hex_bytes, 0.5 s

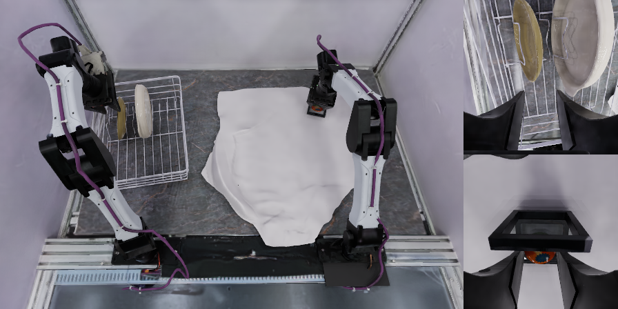R 324 856 693, 14 90 42, 96 -2 -28, 43. L -378 692 553, 9 90 42, 99 -13 8, 39. Camera 890, -1 87 49, 100 1 0

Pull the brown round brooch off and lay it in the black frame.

7FD7FC7FF800800800A9380080080080080080084D
